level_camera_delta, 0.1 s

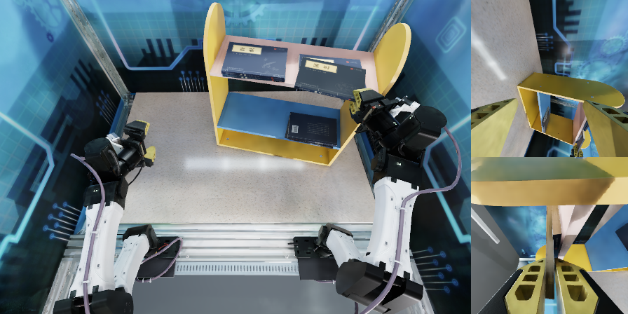R 321 428 440, -32 0 95, -1 100 0, 8. L -282 580 411, 28 30 91, 9 -95 29, 92. Camera 849, 0 86 50, 100 1 0

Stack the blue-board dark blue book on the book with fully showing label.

R502505504498501501492 L500500500500500500501
